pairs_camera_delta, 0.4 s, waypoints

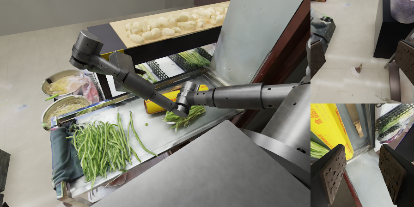R -54 -121 684, 59 1 81, -24 -95 19, 35. L -604 409 542, -45 -9 89, 84 -40 38, 78. Base. Head -32 49. Camera 661, 0 -66 -75

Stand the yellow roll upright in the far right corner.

R: position x=-29 y=+113 z=+88 rotation rx=+15.8 ry=-1.2 rz=+0.0 grip=-1 | L: position x=+0 y=+0 z=+0 | base forward=+0 left=+0 turn_left=+0.0 | head pan=+0.2 tilt=-0.1
